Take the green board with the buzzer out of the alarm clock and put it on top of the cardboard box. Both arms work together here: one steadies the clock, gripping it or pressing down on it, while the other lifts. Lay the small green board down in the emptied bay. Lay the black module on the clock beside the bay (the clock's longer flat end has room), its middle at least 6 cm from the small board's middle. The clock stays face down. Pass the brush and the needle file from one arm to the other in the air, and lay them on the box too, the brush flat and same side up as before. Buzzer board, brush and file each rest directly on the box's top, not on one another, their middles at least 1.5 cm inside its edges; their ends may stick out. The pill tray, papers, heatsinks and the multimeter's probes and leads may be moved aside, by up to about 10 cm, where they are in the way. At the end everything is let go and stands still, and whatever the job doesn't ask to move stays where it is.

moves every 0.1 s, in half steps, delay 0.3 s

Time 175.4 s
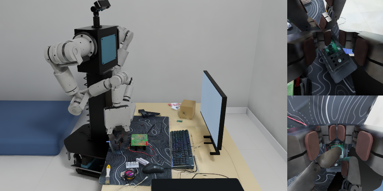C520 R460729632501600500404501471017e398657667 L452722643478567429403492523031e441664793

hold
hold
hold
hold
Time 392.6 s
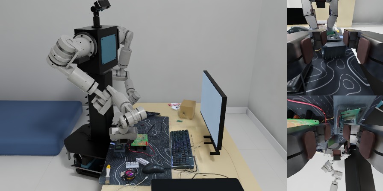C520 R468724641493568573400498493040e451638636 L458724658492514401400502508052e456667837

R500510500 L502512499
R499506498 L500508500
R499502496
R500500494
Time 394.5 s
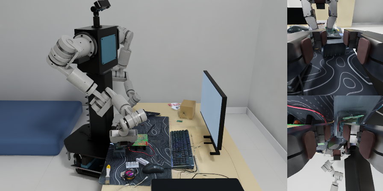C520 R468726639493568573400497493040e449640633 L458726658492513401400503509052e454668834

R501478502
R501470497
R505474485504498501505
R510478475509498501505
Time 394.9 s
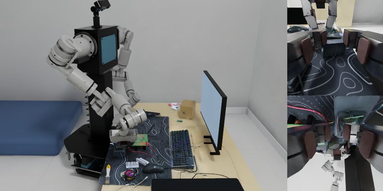C520 R468725639493568573400497493040e450640633 L458726658492513401400503509052e454668834

R512486468513500502507
R512492468513500502505
R509498471511502500500
R506502475507502502500
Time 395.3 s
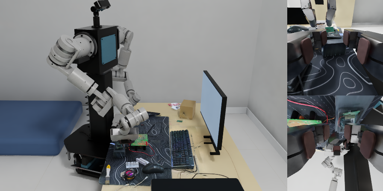C520 R469720636492564576400497491048e452638627 L458726658492513401400503509052e454668834

R505504477505500502500e508484455
R505504479504500501500e509480459
R506500492
R501498497
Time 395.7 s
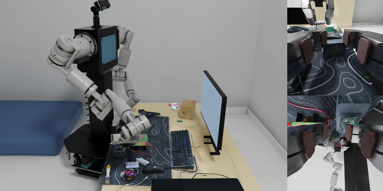C520 R470720631491559581400496492051e452637615 L458726658492513401400503509052e454668834

hold
hold
R497502503
R493502509
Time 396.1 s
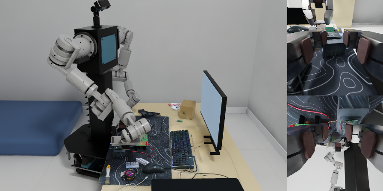C520 R471720629492557581400497492051e453635611 L458726658492513401400503509052e454668834

R491504512
R489506512
R493506505
R497508499
R499508498
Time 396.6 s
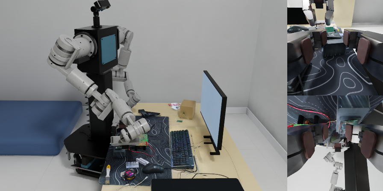C520 R470721630492558581400497492051e453635612 L458726658492513401400503509052e454668834

R499506498
R499504498
R499504498
R499506498
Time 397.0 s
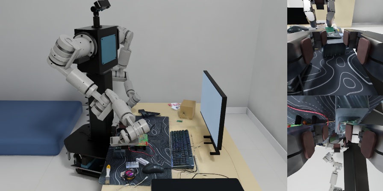C520 R469722630491557581400497492051e452636613 L458726658492513401400503509052e454668834

R499506498
hold
hold
hold
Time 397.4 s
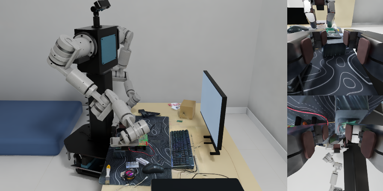C520 R469723630491557581400496492051e452636612 L458726658492513401400503509052e454668834

hold
R501492502
R499484504
R500488517
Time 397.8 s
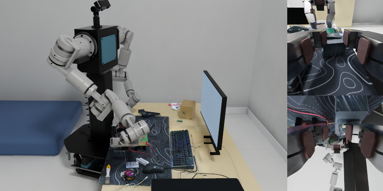C520 R469723630491557581400496492051e452636612 L458726658492513401400503509052e454668834

R499494532
R497498541
R498502543
R498506537
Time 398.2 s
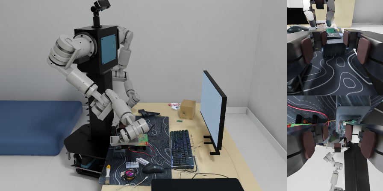C520 R470721632492557581400497493051e453636615 L458726658492513401400503509052e454668834

R497510529
R498512518
R498514513
R498514507
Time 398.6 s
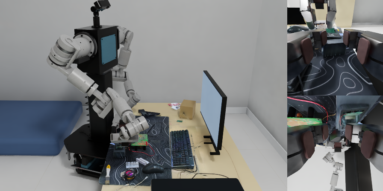C520 R469722640492557582400497492051e452637623 L458726658492513401400503509052e454668834

R499510504
R500510500
R500510500
R499508498
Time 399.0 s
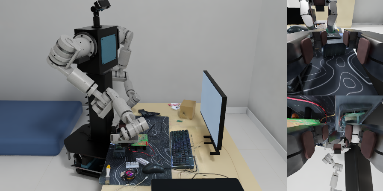C520 R468724642492557581400497492051e452638625 L458726658492513401400503509052e454668834

R501504496
R501502491
R500500489
R501500491
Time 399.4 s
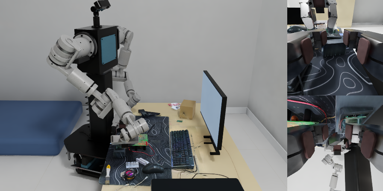C520 R468726642491557581400497492051e451638624 L458726658492513401400503509052e454668834

R501500491
R501500491
R501500491
R501500496
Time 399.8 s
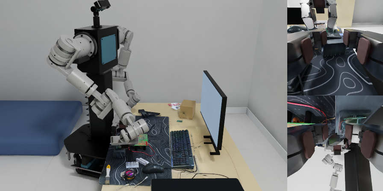C520 R469726641491557582400496492051e451638622 L458726658492513401400503509052e454668834

hold
hold
hold
R501500502
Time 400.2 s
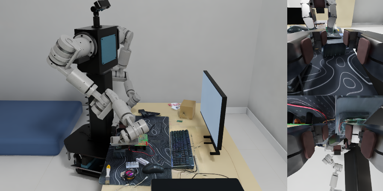C520 R469726640491557582400496492051e451638621 L458726658492513401400503509052e454668834

R501500502
R499496504
R499494504
R501488504
R501482502
R501480491
R502480482
R505490477
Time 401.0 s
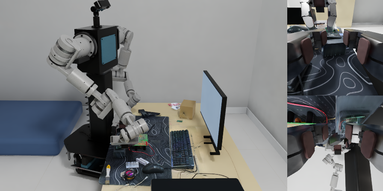C520 R469725640492557582400497492051e452638621 L458726658492513401400503509052e454668834

R503498473
R502500474
R502500476
R502500487
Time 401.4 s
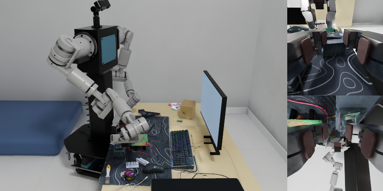C520 R469722637492557582400497492051e453637619 L458726658492513401400503509052e454668834

R501500497
hold
hold
R500502500
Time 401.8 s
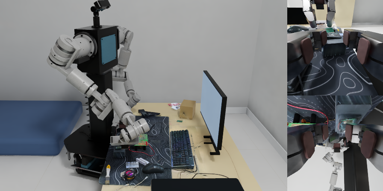C520 R469722633491557581400497492051e452636615 L458726658492513401400503509052e454668834

R500506500
R500506500
R501506497
R501506497
R499506498
R499504496
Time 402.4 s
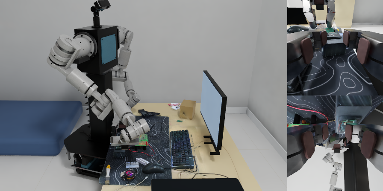C520 R469723632491557581400497492051e452636615 L458726658492513401400503509052e454668834

R501504496
R501504496
R500502494
R502502493
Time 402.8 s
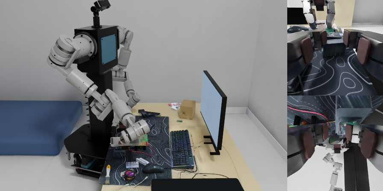C520 R470723632491557582400496492051e452636614 L458726658492513401400503509052e454668834

R502502493
R499504492
R499504492
R502504493
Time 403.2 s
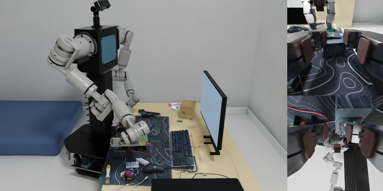C520 R470723632491556582400496492051e452636612 L458726658492513401400503509052e454668834

R501504491e505492490
R500504494
R502504495
R501504497
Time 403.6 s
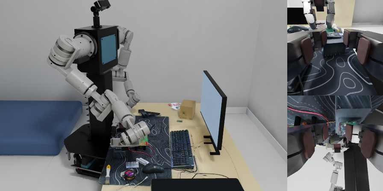C520 R470723631491556582400496492051e452636611 L458726658492513401400503509052e454668834

R499504498
hold
hold
hold
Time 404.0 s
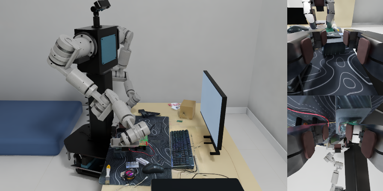C520 R470723631491556582400496493051e452635611 L458726658492513401400503509053e454668834

hold
R499500498
R498498501
R498498501
R498498501
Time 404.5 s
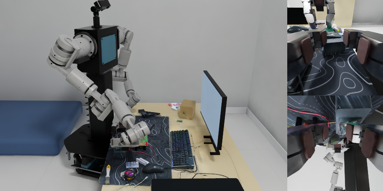C520 R470723630492556582400496492051e453635611 L458726658492513401400503509052e454668834

R496500499
R496502499
R496502499
R496502499
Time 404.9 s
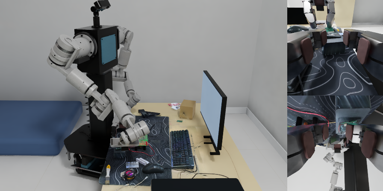C520 R470723630492557582400497492051e453635611 L458726658492513401400503509052e454668834

R496502499
hold
hold
hold
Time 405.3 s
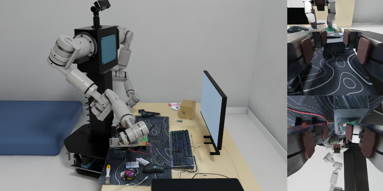C520 R469723630492557582400497492051e452636611 L458726658492513401400503509052e454668834

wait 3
R502500499
R502500499
R504498501
hold
R504500499
R504502499
hold
R502500499
R503500497
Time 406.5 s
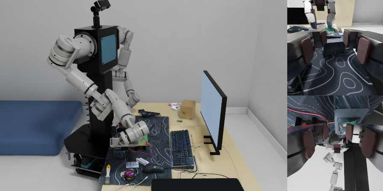C520 R469723630492557582400496492051e453635611 L458726658492513401400503509052e454668834

R502500495
R501500496
hold
hold
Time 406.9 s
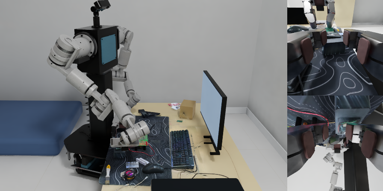C520 R470723630491557582400496492051e453635611 L458726658492513401400503509052e454668834

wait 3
R499498498
hold
R499498498
R499498498
R501498497
R501498497
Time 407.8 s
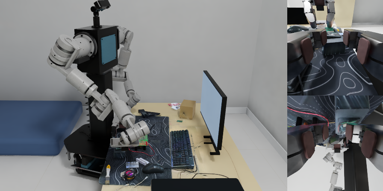C520 R470723630491557582400497492051e453635611 L458726658492513401400503509052e454668834

R501498496
R499498496
hold
hold
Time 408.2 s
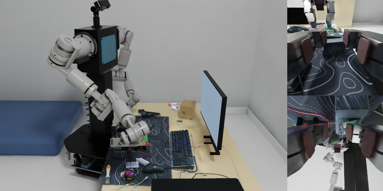C520 R470723629492557582400497492051e453635610 L458726658492513401400503509052e454668834

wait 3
R501498497
R501500497
R501500496
R499500496
R501500496
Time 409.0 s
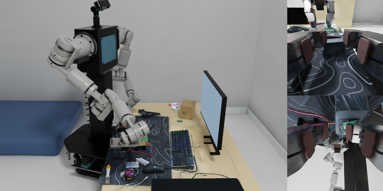C520 R470723628492557582400497492051e453635610 L458726658492513401400503509052e454668834

hold
hold
hold
hold
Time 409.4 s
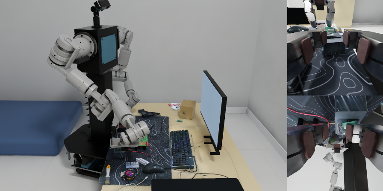C520 R470723628492557582400497492051e453635609 L458726658492513401400503509052e454668834

hold
R501500502 L500492500
R499500504 L500482500
L500480487499502496500
L502480476497502491500
L505480465497498491500
L503482459497496491500
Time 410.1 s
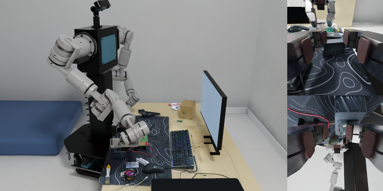C520 R470723627492557582400497492051e453635609 L458725658492514401400503508052e455668835

L502488453497492492500
L504494450496488495500
L504498450495486498500e413496433
L506500449496484499500
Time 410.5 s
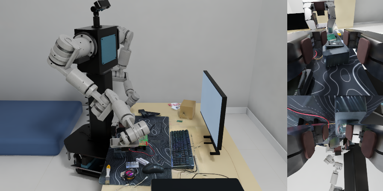C520 R470722627492557582400497492051e453635609 L459721650495512401401510507052e452668830

L504500456497486499500
L503500465498492501500
L502504474498496501500
L504504475500496500500
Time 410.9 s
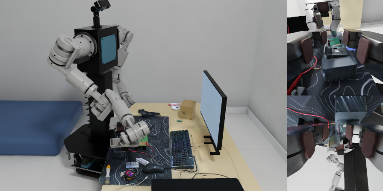C520 R470722627492557582400497492051e453635609 L461721640505509401401513496052e438667817

L504502486
L501498496
hold
hold
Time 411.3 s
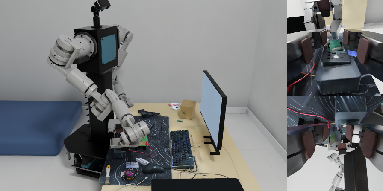C520 R470723627492557582400497492051e453635609 L461721635508509401401513493052e433666810

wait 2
R499496503 L498500511
R498490507 L497500522500502500500
R498492513 L498500530500504500500
R498498518 L499500534
R498502513 L497500533500504500500
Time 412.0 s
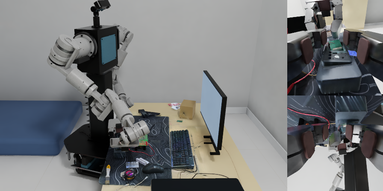C520 R470722628492557582400497493051e453635610 L461722636508509401401513493052e433666811

R499504509 L495502529
R499506504 L497502516
R500508500 L499500504
R500506500
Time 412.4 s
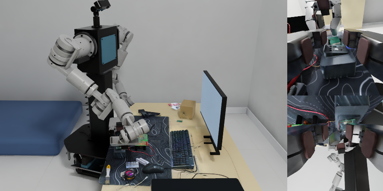C520 R470722630492557582400497493051e453635613 L460722643506509401401513495052e435667818

R498506501
hold
hold
hold
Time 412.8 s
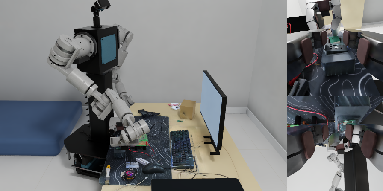C520 R469723631491557582400497492051e453635613 L460722644506509401401513496052e435667819

hold
R499500498
R499502496
hold
R499502498
R499502498
R499502498
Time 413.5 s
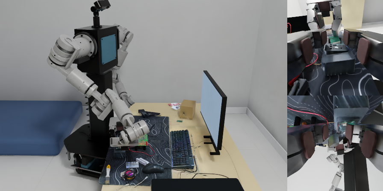C520 R469723631491557581400496492051e453636613 L460722644506509401401513496052e435667819

hold
hold
hold
hold
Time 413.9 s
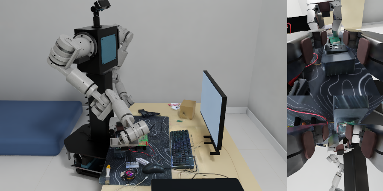C520 R469723631491557582400496492051e452636612 L460722644506509401401513496052e435667819

R499502498
hold
R497502499
R497504499
R496502499
R496502499
R496502499
R495500498
hold
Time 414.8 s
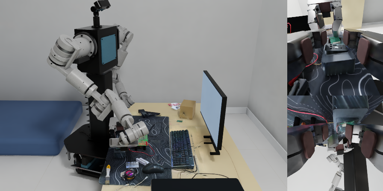C520 R468724631492557582400497492051e452636612 L460722644506509401401513496052e435667819

hold
hold
hold
L497504499500502500492
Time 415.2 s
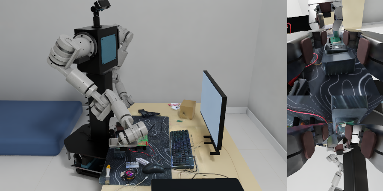C520 R468724631492557582400497492050e452636612 L460722644506509401401513496052e435667819

L496506499500502500492
L497508499
L500508500
L502508499
L500508500
L500506500
